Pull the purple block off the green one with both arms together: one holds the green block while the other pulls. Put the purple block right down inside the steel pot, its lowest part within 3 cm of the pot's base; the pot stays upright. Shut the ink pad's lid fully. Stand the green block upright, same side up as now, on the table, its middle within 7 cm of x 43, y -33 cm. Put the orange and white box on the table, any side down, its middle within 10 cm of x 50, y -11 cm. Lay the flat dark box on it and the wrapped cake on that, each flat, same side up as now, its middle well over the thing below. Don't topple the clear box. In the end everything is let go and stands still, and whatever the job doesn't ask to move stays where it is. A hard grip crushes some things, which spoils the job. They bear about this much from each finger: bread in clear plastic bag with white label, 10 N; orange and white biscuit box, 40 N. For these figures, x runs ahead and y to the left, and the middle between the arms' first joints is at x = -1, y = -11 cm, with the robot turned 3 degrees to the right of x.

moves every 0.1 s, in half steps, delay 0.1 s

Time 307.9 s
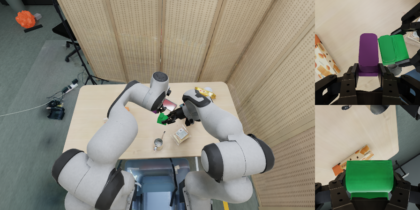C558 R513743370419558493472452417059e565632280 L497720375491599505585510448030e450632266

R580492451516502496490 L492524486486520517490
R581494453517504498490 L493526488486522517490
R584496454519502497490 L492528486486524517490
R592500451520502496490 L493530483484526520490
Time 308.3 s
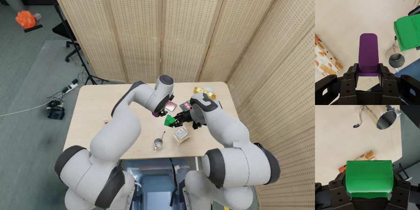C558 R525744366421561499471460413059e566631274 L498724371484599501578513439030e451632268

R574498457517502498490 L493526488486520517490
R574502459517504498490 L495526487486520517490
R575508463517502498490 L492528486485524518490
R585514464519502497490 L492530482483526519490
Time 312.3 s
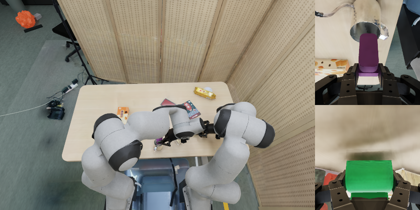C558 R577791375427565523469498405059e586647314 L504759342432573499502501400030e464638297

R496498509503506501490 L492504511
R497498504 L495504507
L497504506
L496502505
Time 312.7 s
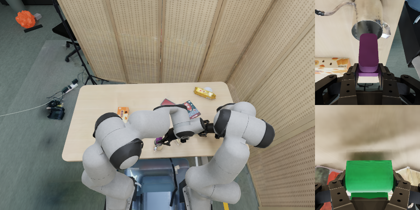C558 R577790377428564525466500406059e586647314 L503759343430571499502501400030e465639299

hold
R498500496
R498500496
R498500496
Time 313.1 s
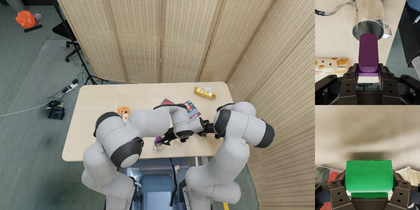C558 R577790377428564526466500406059e586647314 L503759343430571498502500400030e465639300

R498500496
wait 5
R496500505 L500504500
R489500509 L501510502
R479504516 L501520502
R471506523501500502490 L501530502
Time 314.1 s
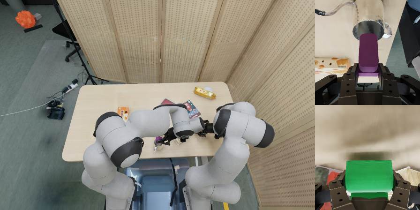C558 R576790377428564526466500406059e586647314 L503759344430571499502500400030e465640300

R469510526 L502540499
R467514527 L504548498
R477520524 L504562498
R484524520 L504568498
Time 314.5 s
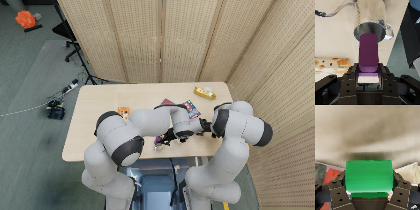C558 R571791379427563527465500406059e585647315 L503761344429571499502501400030e466640301

R492524518 L503568496
R500520516 L504556495
R502514517 L504548495
R504510516 L507542496
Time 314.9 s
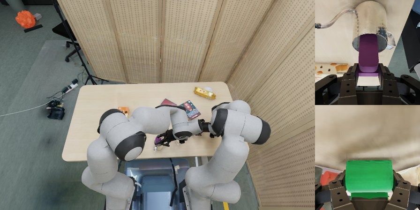C558 R569793380427564526466499406059e584648316 L502768344429571498503501400030e467643306

R504506516 L508540498
R504506516 L508540498
R503506514 L507540496
R502506512 L507540496
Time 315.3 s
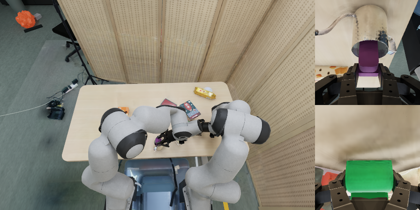C558 R569793380427564526466500406059e584649317 L502771344430571498503501400030e467644308

R500506509 L507538496
R500504504 L507532496
L507528496
L507522496
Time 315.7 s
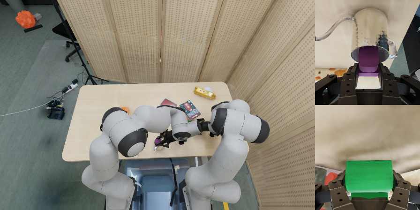C558 R570794382427564526466500406059e584649318 L502773344429571498503500400030e468645309

L510520497
L510520497
L510520497
L507518496
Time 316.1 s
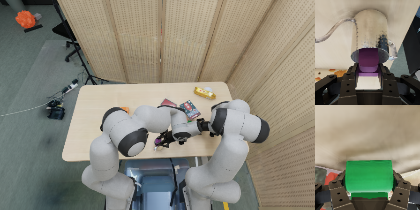C558 R570794382427564526466500406059e584649318 L503774344430571498503500400030e468645310

L504514498
L502508499
hold
hold
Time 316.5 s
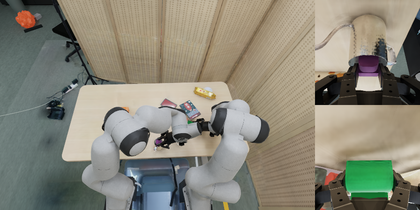C558 R570794382427563526466500406059e584650318 L503776343430571499502500400030e469646310

L502496504
L501494502
L501496502
L500496500
hold
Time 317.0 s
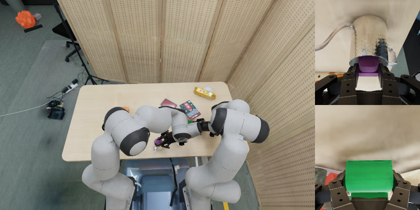C558 R570794382427563526466500406059e584650318 L503776344430571499502500400030e470646311

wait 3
R501502497500500500526 L497496499500500500514
R501502497500500500526 L497496499500500500506
R501502497500500500526 L497496499500500500506
R499500498500500500519
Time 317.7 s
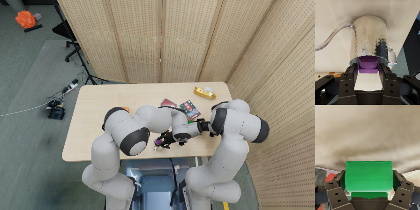C558 R570794382427564526466499406072e585650318 L503776344430571499502500400037e470646311

R497492504503498501506
R499486510
R499484510
R498486508
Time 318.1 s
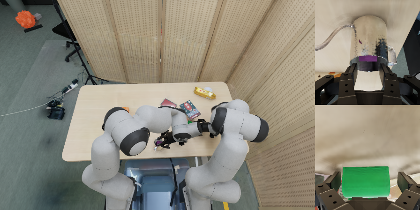C558 R570796381427564526465498406085e585651319 L503776344430572499502501400036e469646310

R497488504
R496488500
R496490497
R495490496 L498500496
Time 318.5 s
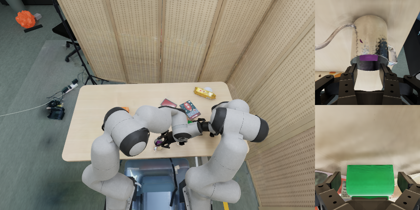C558 R570795382427563526466499406085e585651319 L503776344430572499502501400036e469646310

R498490496
R498492496
R513468491 L499472498
R525446484 L499444498
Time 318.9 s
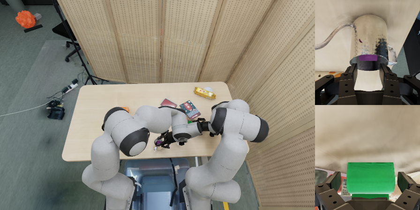C558 R570794383427563526466500406085e585650318 L503776344430571499502501400036e469645310

R544410476494504506500 L490404503498500496500
R559382470490510510500 L483372507499498494500
R555390472484516516494 L459398520499498487507
R543410474481518520494 L434434530499500482507
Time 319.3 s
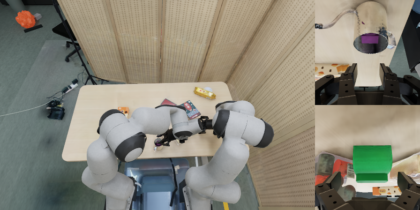C558 R575783382425561526466498406084e584646312 L502764345430572499502500400036e466641303

R526436477476518522495 L415474533500500479507
R516460480474516523500 L408508532498498476505
R512472484472516524500 L409524534497496474505
R514474488472516524500 L415528536497498474505
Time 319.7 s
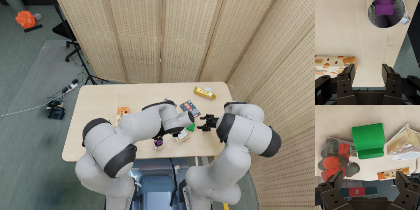C558 R579771380421555528459486410079e585641305 L490758352436577500501501400045e459635290

R515482494480512518500 L443520525498498480500
R519480497480512518500 L448518526500498479506
R520478498478514519500 L449516528499500478505
R522474499476516522500 L440518536500500475505
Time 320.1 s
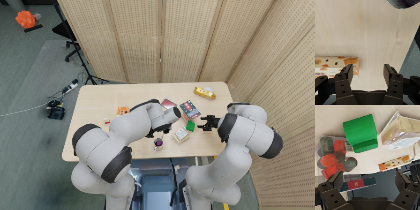C558 R579768379417548529455474414079e586641304 L478761357443582499502500400051e455633285

R521480500480512518500 L450512530500500479500
R523482501480514518495 L445512533502498478506
R522482502478514519495 L443514534501500477506
R522480502476516522500 L435516540502500474505
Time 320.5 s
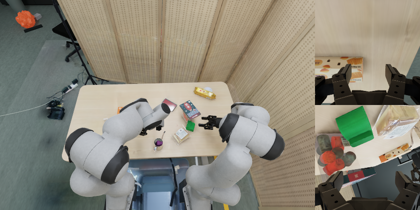C558 R580764379415543530453463420076e587641303 L469764362450587499501499400056e452633283

R520486503480514518500 L450512530500500479500
R523488504481514520500 L447514532500498479505
R522488506479516521500 L447514536502500478505
R523486508477518524500 L439518543503500476505
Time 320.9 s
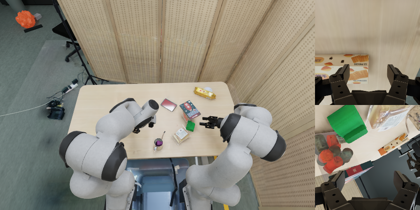C558 R581760378413538531453453426074e588641303 L459766366458591499501499400061e450632283

R522492511481516520500 L450514534501500481500
R523496512482518521500 L446516534500498479505
R522498515481520524500 L446518539500498479505
R524500514478520526500 L439522547501500477505
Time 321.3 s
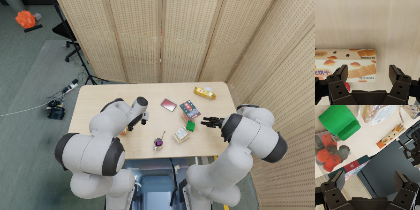C558 R582757378412533534453443433074e589641302 L449767371466594499500500400066e447632284

R521506513482518521500 L453522540500498479500
R523512512482518521495 L448528542500498479506
R523514512480520525495 L445532546499498478505
R523514512477520529500 L437534555500500475505
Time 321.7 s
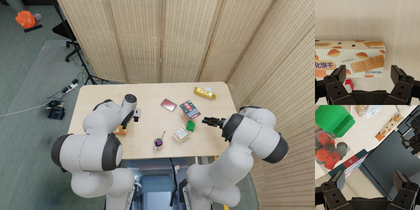C558 R583755378411527537455434440071e590642302 L440768375474597500500500400072e445632285

R522516511481516524500 L449530549498498480500
R522520511481518524500 L441532555499498482506
R523520512480520525500 L440532561498498480506
R524522514476522527500 L432534567501500477505
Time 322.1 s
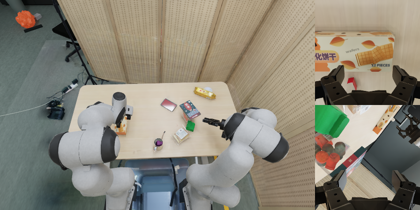C558 R584754378411521541458425449069e592643303 L430770379483598500500500400077e442633290

R522522511482516521500 L445530558499498482500
R521524509481518524500 L437534560500498484505
R523526508480518525500 L435534561501498481505
R524528510479520528500 L431534565500500479505
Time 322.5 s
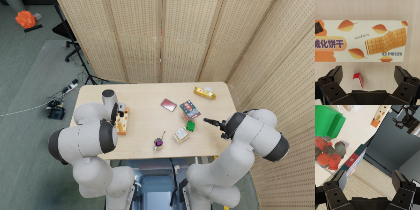C558 R586755379412517545462418457069e594644305 L421772385492600500500500400082e438635296

R523528508481518524500 L438532557500500484500
R523532508479522528494 L458528544499498489500
R525538509473526533494 L482524533499498494500
R527542508468528538495 L499520523
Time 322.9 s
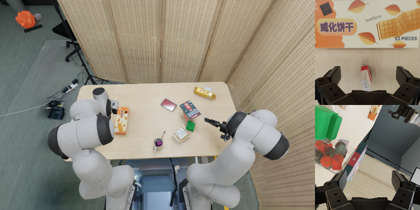C558 R588757380415511551470410469063e597647307 L412775390498600500500500400085e435637302

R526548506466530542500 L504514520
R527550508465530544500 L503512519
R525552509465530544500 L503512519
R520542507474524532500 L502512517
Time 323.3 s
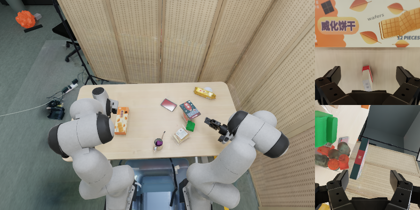C558 R589760381420505559482403484063e600649310 L412775391499600500500500400085e434638303

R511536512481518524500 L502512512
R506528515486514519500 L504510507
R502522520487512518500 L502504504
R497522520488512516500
